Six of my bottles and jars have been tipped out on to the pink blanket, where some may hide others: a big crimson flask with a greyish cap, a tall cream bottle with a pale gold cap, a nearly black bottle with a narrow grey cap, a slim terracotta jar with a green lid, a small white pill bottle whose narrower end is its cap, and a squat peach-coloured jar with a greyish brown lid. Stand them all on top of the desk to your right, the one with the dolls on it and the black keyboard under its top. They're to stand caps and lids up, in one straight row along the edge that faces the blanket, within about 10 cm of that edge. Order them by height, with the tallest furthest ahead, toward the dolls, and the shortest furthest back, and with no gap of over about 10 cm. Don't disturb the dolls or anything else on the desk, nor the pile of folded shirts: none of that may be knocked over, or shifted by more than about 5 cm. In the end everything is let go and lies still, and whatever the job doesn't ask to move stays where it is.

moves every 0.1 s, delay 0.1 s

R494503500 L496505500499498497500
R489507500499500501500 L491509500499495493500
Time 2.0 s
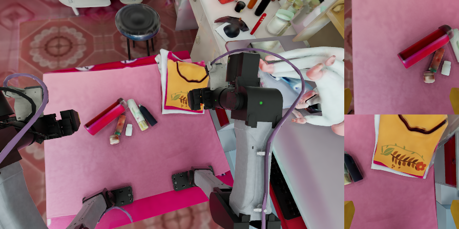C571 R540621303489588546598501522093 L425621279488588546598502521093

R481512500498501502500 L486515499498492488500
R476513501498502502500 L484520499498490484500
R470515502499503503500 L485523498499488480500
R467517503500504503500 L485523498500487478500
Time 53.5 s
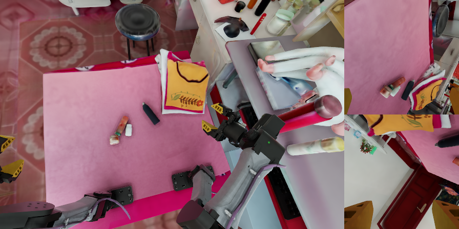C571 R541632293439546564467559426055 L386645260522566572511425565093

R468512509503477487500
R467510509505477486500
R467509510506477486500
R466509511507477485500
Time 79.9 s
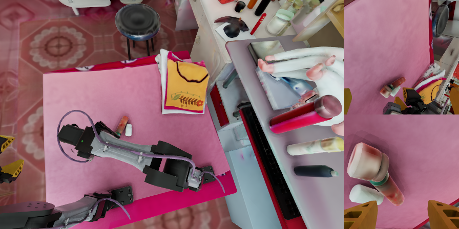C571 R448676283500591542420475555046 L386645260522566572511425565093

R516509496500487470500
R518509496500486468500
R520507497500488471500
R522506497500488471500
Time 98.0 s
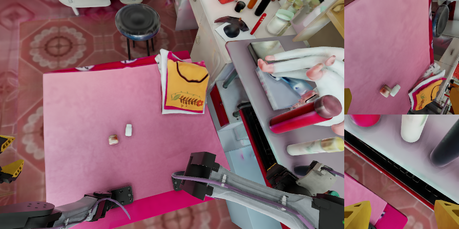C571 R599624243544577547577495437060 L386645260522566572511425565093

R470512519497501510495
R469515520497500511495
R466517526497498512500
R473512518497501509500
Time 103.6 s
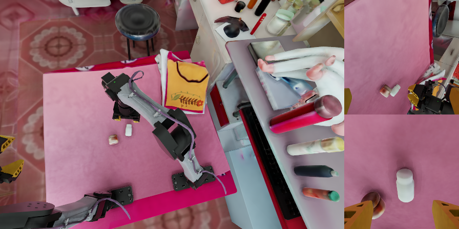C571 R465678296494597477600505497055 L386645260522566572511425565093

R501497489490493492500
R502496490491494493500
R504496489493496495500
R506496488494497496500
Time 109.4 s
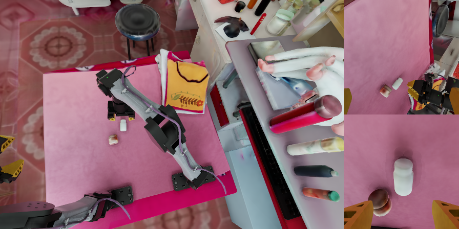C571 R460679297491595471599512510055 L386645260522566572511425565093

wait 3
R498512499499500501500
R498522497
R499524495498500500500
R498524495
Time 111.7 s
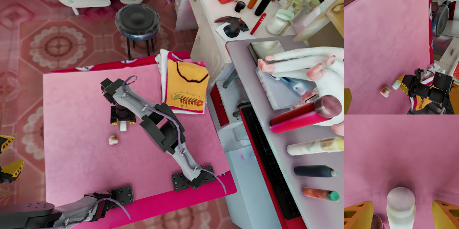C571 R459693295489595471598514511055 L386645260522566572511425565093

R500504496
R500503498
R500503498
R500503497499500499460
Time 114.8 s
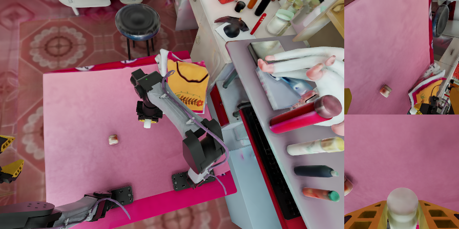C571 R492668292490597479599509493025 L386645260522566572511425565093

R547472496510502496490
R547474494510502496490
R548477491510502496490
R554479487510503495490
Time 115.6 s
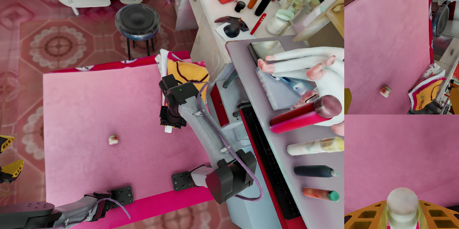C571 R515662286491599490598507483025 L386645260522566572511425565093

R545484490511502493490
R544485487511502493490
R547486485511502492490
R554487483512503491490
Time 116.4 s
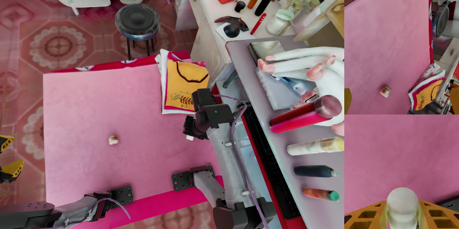C571 R539660279497600505596504471025 L386645260522566572511425565093

R543485484511502488490
R542483483510501487490
R545482483509502486490
R551479480510504484490
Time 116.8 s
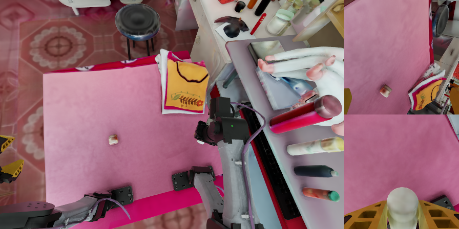C571 R550657276504599514593501464025 L386645260522566572511425565093

R541481482509502485490
R539479481508501484490
R540478480507502483490
R546474478507505482490
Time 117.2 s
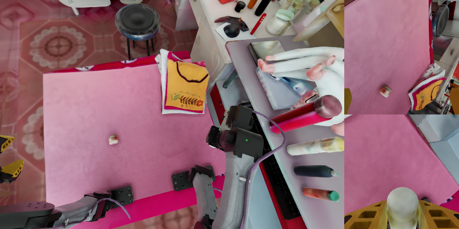C571 R563654270514597520589496455025 L386645260522566572511425565093

R535476483506502484490
R533473482506502482490
R536468482507503481490
R542463479509506479490
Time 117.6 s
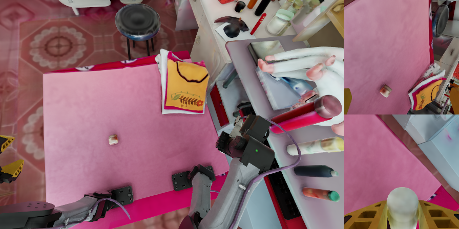C571 R570652265521596520586492450025 L386645260522566572511425565093

R544459478509506477490
R543457479510505475490
R539457483510504475490
R538456482509503474490
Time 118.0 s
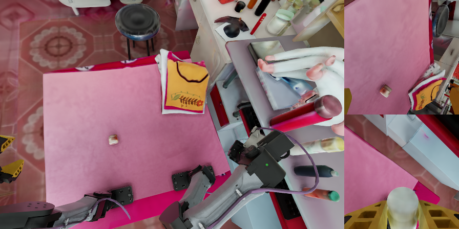C571 R582648255533592518576485437025 L386645260522566572511425565093

R538454481508503473490
R538454480507504473490
R537452478506504472490
R536450476505503470490
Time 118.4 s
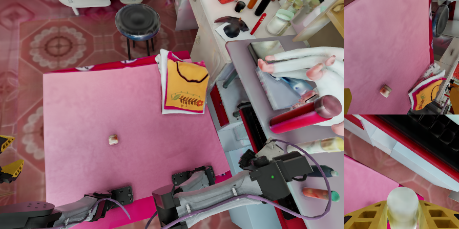C571 R590644248544588518567481429025 L386645260522566572511425565093

R536448473503504469490
R535446472501503468490
R533445471499502468490
R533443469498502468490
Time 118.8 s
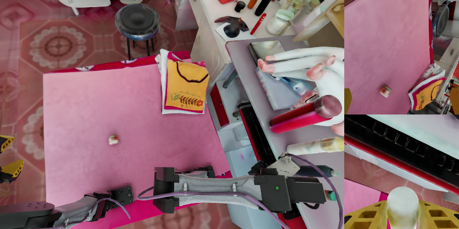C571 R599639236559579515553476419025 L386645260522566572511425565093

R527447478497500471490
R527446477496499471490
R528445474496499471490
R530443465496502470490
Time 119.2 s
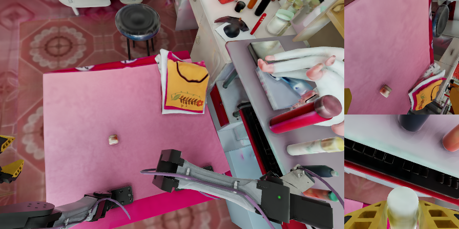C571 R604635229568572514546472416025 L386645260522566572511425565093

R525445473494500472490
R527443476495497472490
R529441475497496472490
R533439469500497471490
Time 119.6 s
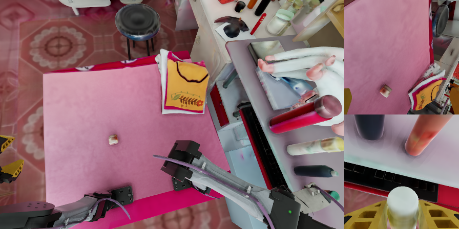C571 R611631219576563514538474411025 L386645260522566572511425565093

R526444478497497474490
R529447484501493475490
R533446486506491475490
R528450487504493478490
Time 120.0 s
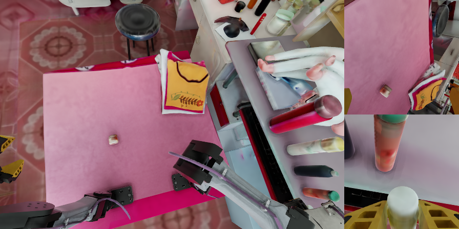C571 R620628212582553522537480409025 L386645260522566572511425565093

R528456490507493480490
R529457496510491480490
R535466498514489482490
R536474498515488484490
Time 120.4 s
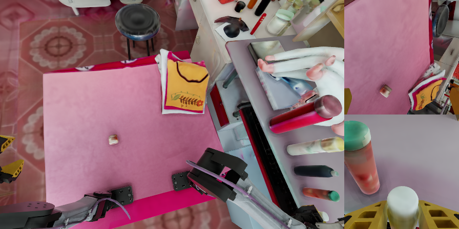C571 R630629210583543536541496409025 L386645260522566572511425565093

R525471501509491485490
R518472503504492484490
R513478505501494486490
R512485504500494488490
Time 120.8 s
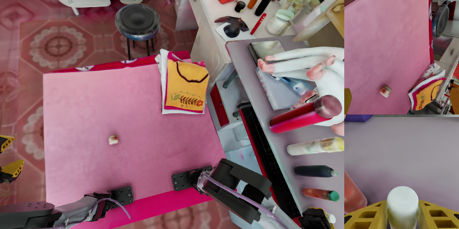C571 R637630209582534546546506412025 L386645260522566572511425565093

R508489503500496490490
R505490502498497491490
R503493502497498492490
R502496502497499494490
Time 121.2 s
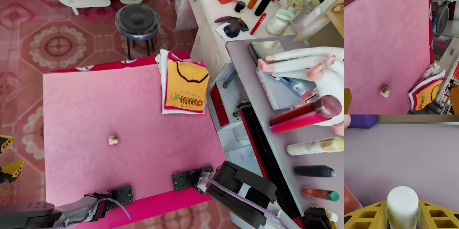C571 R639631210582528549550505414025 L386645260522566572511425565093

R502499501498499495490
R501499501498500497490
R501502500
R500505500
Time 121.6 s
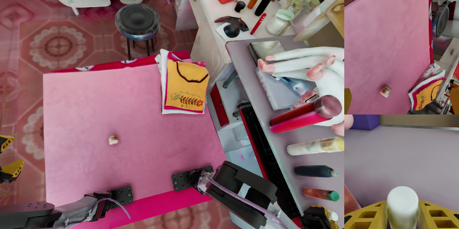C571 R639631211583526550551502414025 L386645260522566572511425565093

R500507500
R500507499
R499507499
R499507499500502502490
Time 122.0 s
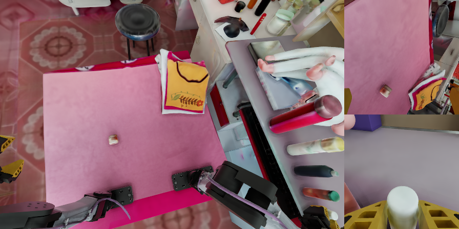C571 R640631211583524551552500415025 L386645260522566572511425565093

R499507499500502503490
R499507499501503503490
R499507499501503503490
R499507499501503503490
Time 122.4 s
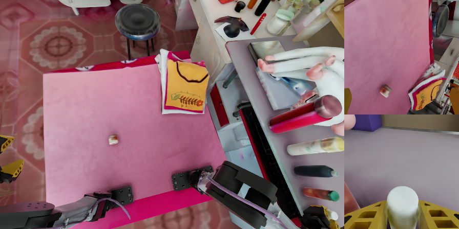C571 R640631211583524551553500415025 L386645260522566572511425565093

R499507499500503503490
R499507499500503504490
R499507499500503504490
R499505499500501502514
R500502499500500500500
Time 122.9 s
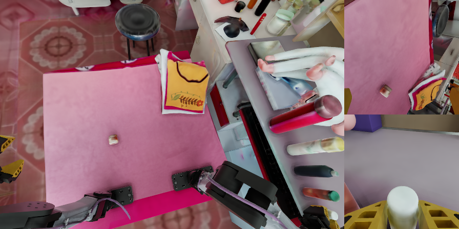C571 R640633211582524551553502415031 L386645260522566572511425565093

R500502499500500500529
R500494498498500497517
R500489497497501496510
R500490497497501496500
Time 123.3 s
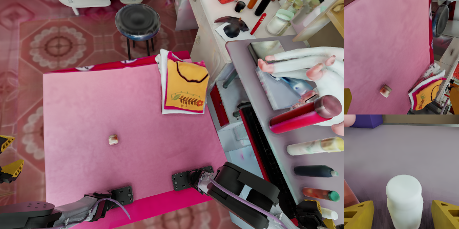C571 R639635212581525552553504415054 L386645260522566572511425565093

R500490497497501496500
R500490497497501496500
R496488494497506497500
R491486492497511497500
R482482493496516496500
R477478493496519495500
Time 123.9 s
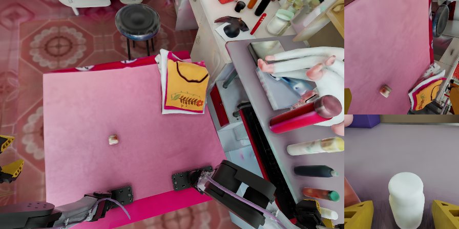C571 R637635212584526547547505412055 L386645260522566572511425565093

R474471500495515492500
R473467508495511490500
R480473508496506491500
R481477515496502492500
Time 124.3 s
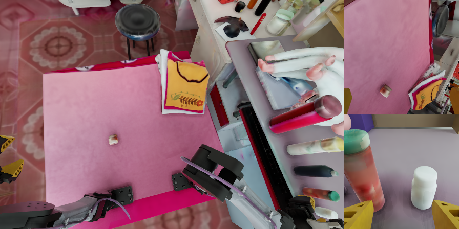C571 R628629215591522536537501407055 L386645260522566572511425565093

R481481521496499492500
R476482529496497491500
R481483523496498492500
R483485528497495493500
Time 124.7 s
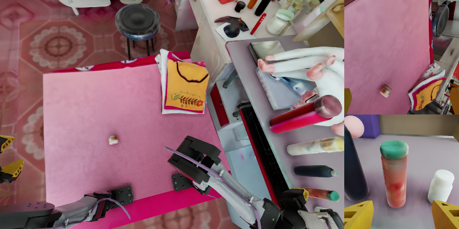C571 R621625222592517536537497407055 L386645260522566572511425565093

R483489532498492494500
R479492539498490495500
R482491532498492495500
R481494534499490497509
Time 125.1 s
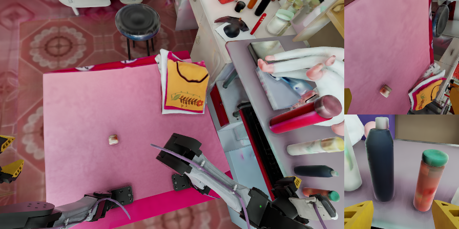C571 R616623232589514543544492411055 L386645260522566572511425565093

R481499536500489499509
R478503542501487500505
R482501534500489500500
R482502532500490501500
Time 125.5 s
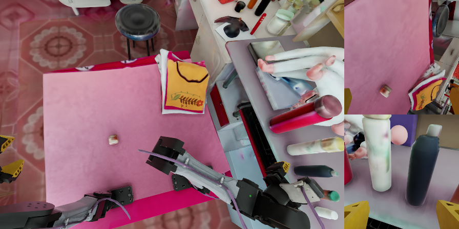C571 R610624244583512554555492417063 L386645260522566572511425565093

R481504532500489503500
R478507537500487504500
R483507528500491503500
R482508527500491504500
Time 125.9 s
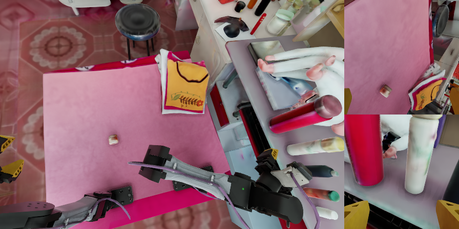C571 R604625256573515567568494427063 L386645260522566572511425565093

R480508528499490505500
R477509532499488506500
R474511532498487507500
R472511531497487507500
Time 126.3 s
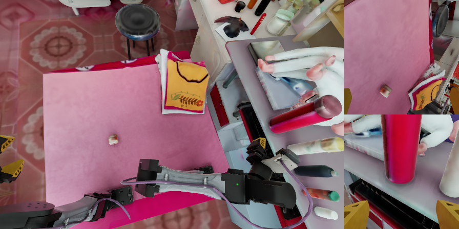C571 R596629268559519578580499440063 L386645260522566572511425565093

R474511527497488507500
R473510525496488507500
R471510524496488507500
R473507520496489506500
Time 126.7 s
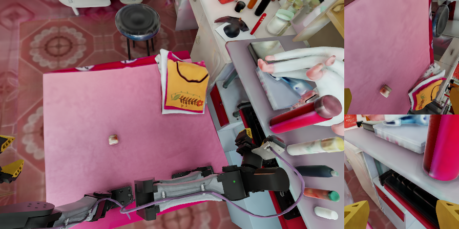C571 R588633277544527586588505453063 L386645260522566572511425565093

R471506519495488505500
R470506518494488505500
R473503517495489504500
R472502516495488504500
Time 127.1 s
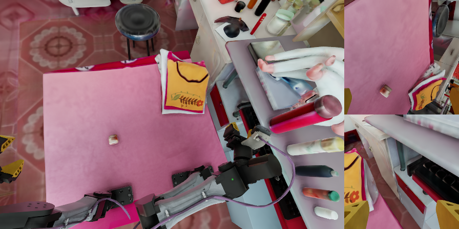C571 R577638284525535590595511469063 L386645260522566572511425565093

R472501515494488504500
R475499513495489503500
R473497512494489503500
R471496513494488503500
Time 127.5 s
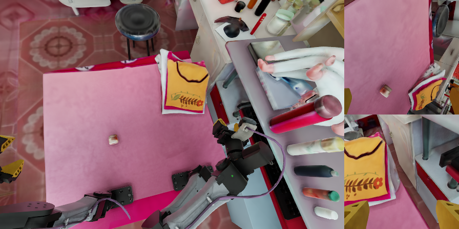C571 R567643289509543590597517482063 L386645260522566572511425565093

R473493512495489501500
R472495511495488502500
R471496510494488502500
R474494509495489501500
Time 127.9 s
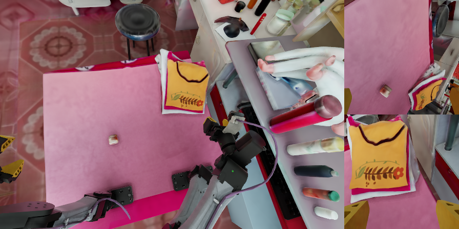C571 R555647293490552585597522498063 L386645260522566572511425565093

R471494509495489501500
R470494510495489501500
R471493510496489501500
R471494510495489501500
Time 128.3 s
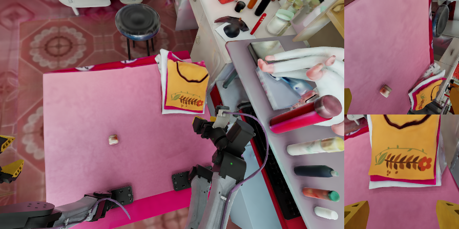C571 R543651295474559576596527512063 L386645260522566572511425565093

R469494509495490501500
R468492509496489501500
R466493509496490501500
R466493509496490501500
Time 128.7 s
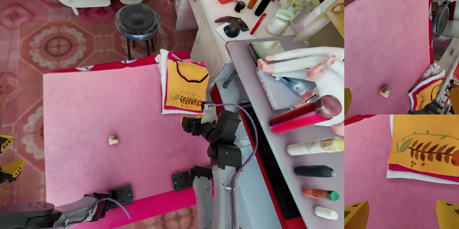C571 R532655296462566564592532521063 L386645260522566572511425565093

R463493510496489501500
R463492510497490501500
R462491510497491501500
R460489511498491501500
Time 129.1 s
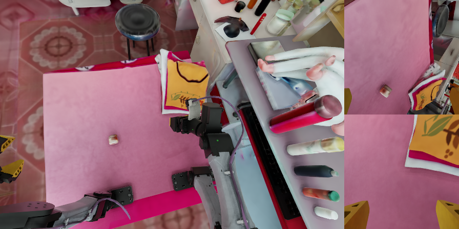C571 R519660294452574547588537530063 L386645260522566572511425565093

R471485513501495501500
R470486513501495501500
R466487511500495501500
R457490510498492501500
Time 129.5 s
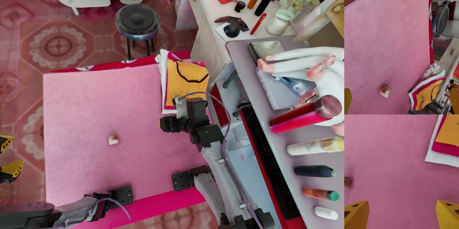C571 R508662293449579535585540534063 L386645260522566572511425565093

R466489511500495501500
R467489510499496501500
R464490508498496500500
R456492506496494500500
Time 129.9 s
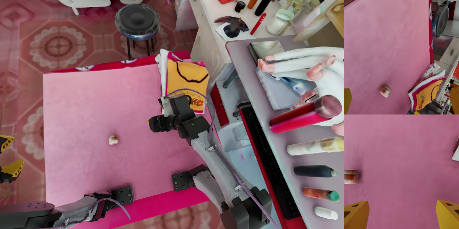C571 R497665292448582523583542537063 L386645260522566572511425565093

R464492506497495500500
R466494504496497499500
R464495502495497498500
R457499498492495497500
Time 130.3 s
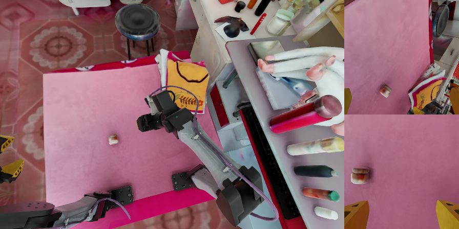C571 R485667291449585513581543539063 L386645260522566572511425565093

R467498498493497497500
R469501497491498495500
R468501494489498493500
R463503493488496492500
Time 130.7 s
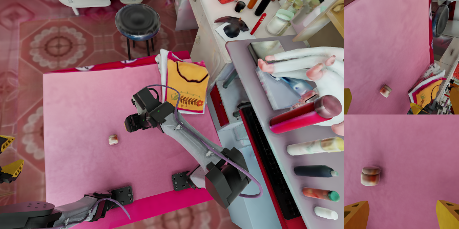C571 R472670289454589499582543538063 L386645260522566572511425565093

R463506490486497490500
R468507489485498489500
R473506490486499489500
R479505490486500489500
